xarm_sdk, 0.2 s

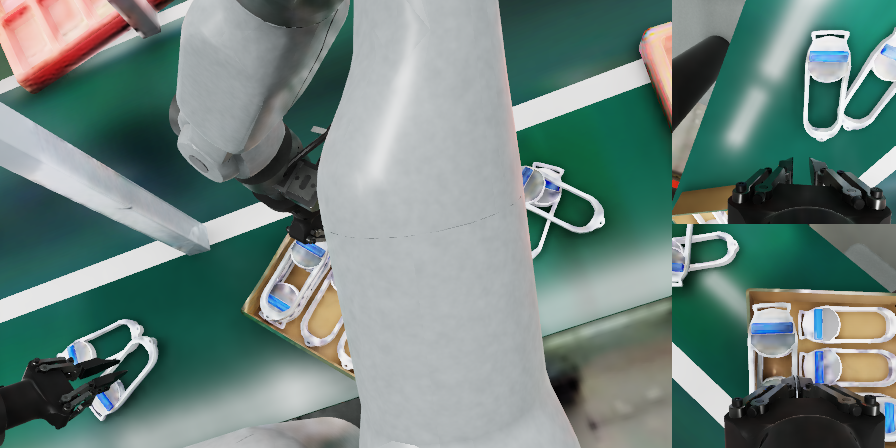R 322 -140 98, -12 -12 -98, -69 73 -1, 5. L 246 224 109, 21 -42 -88, 88 48 -1, 20. Camera 70 -241 865, 33 14 -93, -28 -93 -23
right.set_servo_cartesian([321.5, -140.4, 97.9, -179.6, -10.0, -136.7])
right.set_gripper_position(45)
left.set_servo_cartesian([246.5, 224.4, 109.0, -179.2, 27.9, 118.8])
left.set_gripper_position(189)

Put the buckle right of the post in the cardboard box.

right.set_servo_cartesian([320.5, -138.6, 98.0, -179.7, -10.0, -137.3])
right.set_gripper_position(0)
left.set_servo_cartesian([246.7, 231.5, 108.7, -179.3, 27.8, 118.8])
left.set_gripper_position(187)
